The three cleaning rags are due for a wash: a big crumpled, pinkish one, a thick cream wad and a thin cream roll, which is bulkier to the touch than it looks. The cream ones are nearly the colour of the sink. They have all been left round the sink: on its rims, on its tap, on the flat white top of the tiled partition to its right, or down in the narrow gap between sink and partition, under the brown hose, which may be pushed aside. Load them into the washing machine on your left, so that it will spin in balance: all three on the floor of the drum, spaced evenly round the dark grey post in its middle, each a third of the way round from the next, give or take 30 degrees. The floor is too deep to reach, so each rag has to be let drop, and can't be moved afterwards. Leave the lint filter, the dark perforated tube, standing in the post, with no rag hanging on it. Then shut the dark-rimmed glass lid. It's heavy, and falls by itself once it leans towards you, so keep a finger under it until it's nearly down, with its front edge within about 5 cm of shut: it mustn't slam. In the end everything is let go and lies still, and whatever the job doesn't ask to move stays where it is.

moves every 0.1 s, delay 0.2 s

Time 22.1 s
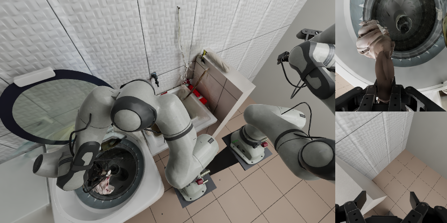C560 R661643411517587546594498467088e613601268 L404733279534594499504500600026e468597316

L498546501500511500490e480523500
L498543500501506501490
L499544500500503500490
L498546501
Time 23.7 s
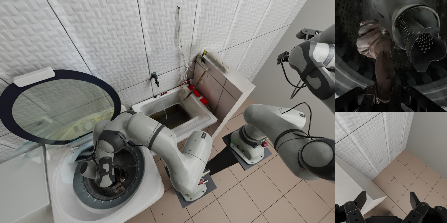C560 R661643411517587546594498467088e613601268 L405808280534594492522500597026e444648314

L498501500
L499498500
L499498500
L499498500
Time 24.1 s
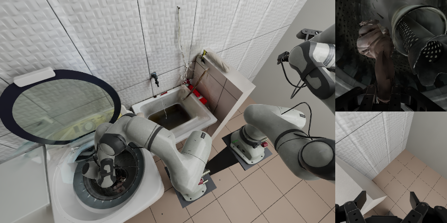C560 R661643411517587546594498467088e613601268 L404810280534594493522500598026e444652313

L499498500
L499498500
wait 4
L500500500500500500540
L500500500500500500540
L500500500500500500540
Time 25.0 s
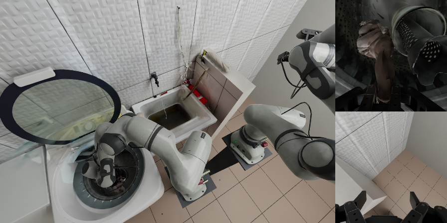C560 R661643411517587546594498467088e613601268 L404810279534594493522500598026e444652313

L500500500500500500538
L501500500500500500529
L500500500500500500521
L500500500500500500512
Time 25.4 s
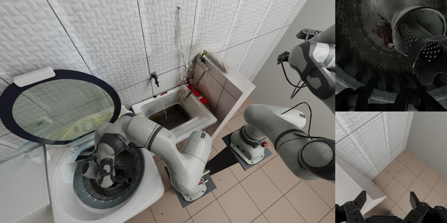C560 R661643411517587546594498467088e613601268 L404810279534594492522500598059e444651313

hold
hold
hold
hold
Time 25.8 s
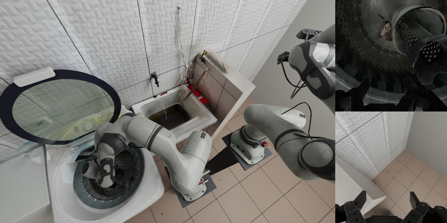C560 R661643411517587546594498467088e613601268 L404810279534594492522500598071e444651313

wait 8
L500487500500501501500
L500473500
L502450501500501502500
L503438502501502502500
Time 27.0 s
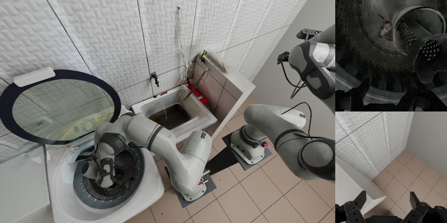C560 R661643411517587546594498467088e613601268 L403805279533594492523500597071e445645314

L506433506501503503510
L507434509501504503510
L509439520502506506507
L510441529504506508500e536437500
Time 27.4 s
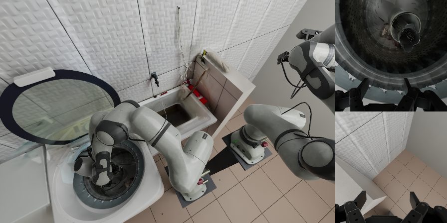C560 R661643411517587546594498467088e613601268 L404779282529595493526499597082e452623316

L514445535504507510500e540438495
L514446535504507509500
L516451540505508510500
L518454543505508510500
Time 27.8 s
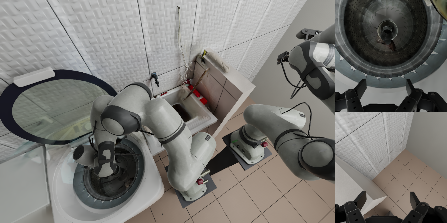C560 R661643411517587546594498467088e613601268 L408756295516599497536497593082e467599316

L523461547504509510500
L525467550504510509500
L528478554504510509500
L530485554504510509500
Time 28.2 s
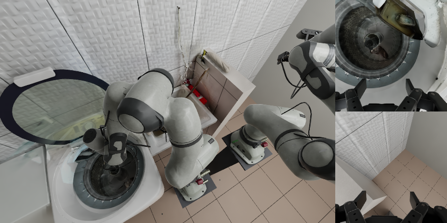C560 R661643411517587546594498467088e613601268 L416739316502600503549496587082e485584312

L532493555503510508500
L532496557504510508500
L532500557504510507500
L532501556504510507500
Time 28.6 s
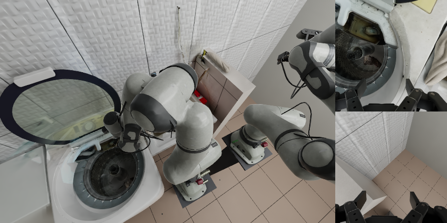C560 R661643411517587546594498467088e613601268 L428735339492599509562498578082e496578311

L530504555504510506500
L527507554503510506500
L521511545503509504500
L517510539502508503500
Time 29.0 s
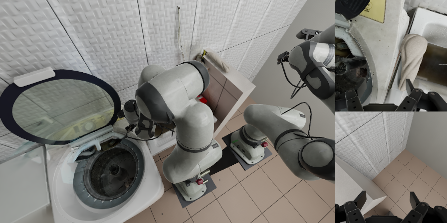C560 R661643411517587546594499467088e613601268 L442736363485598516574500568082e499580317

L510508524502506501500
L508505519501504501500e494506507
L502502508
hold
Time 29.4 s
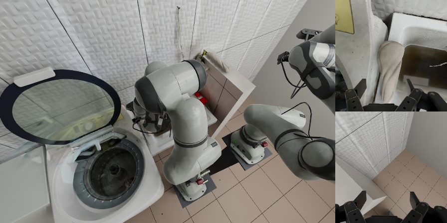C560 R661643411517587546594499467088e613601268 L448739375485597520580500561082e497583323

hold
hold
hold
L498511501
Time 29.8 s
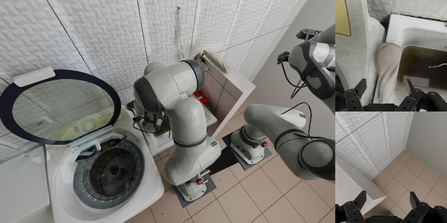C560 R661643411517587546594499467088e613601268 L448740376485597520580500560082e496585324

L496523503
L493533505
L493532507
L496524508
L496519506
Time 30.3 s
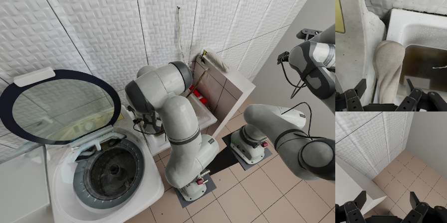C560 R661643411517587546594499467088e613601268 L446750377485597520580500560082e487592328

L496518505
L496519505
L497518505
L497516505
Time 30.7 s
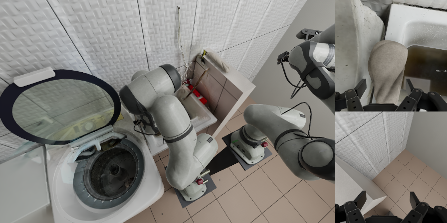C560 R661643411517587546594499467088e613601268 L445758378485597520580500560082e480599331

L498508504
L499503502
hold
hold
